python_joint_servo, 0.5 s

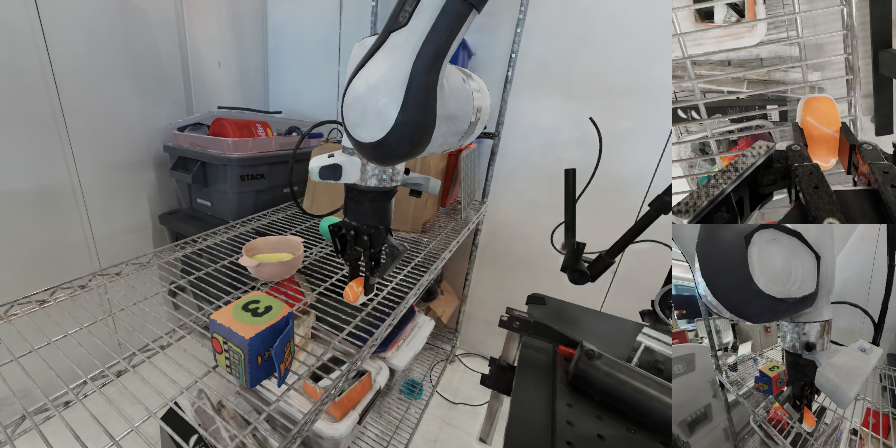R joints -4 36 -3 -119 5 156 -93, 574 -76 64, 1 0 -100, -99 15 -1, 28. Camera 354 333 345, 52 -77 -37, -82 -57 4
arm.servo_j([-0.078, 0.631, -0.044, -2.084, 0.085, 2.730, -1.626])
arm.gripper.move(0.028)

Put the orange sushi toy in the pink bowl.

arm.servo_j([0.010, 0.844, -0.128, -1.516, 0.137, 2.354, -1.172])
arm.gripper.move(0.001)
